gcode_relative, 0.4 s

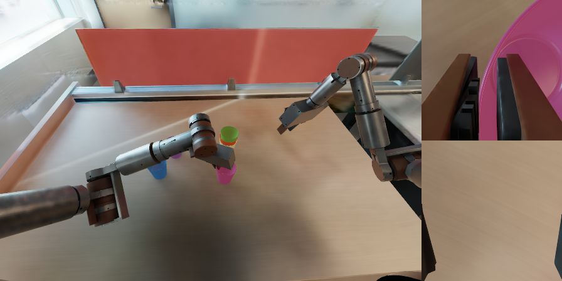R 661 -311 192, 19 23 -95, 46 -88 -12, 43. L 559 -45 93, 20 -22 -96, -45 -89 11, 6. Base. Head 0 47. Camera 153 1 678, 67 -3 -74, -2 -100 2

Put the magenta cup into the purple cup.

T1 G91 G1 X0.0 Y0.0 Z0.0 A0.0 B0.0 C0.0 S43.9
T2 G91 G1 X3.5 Y9.4 Z49.4 A-0.2 B0.6 C-0.3 S0.0
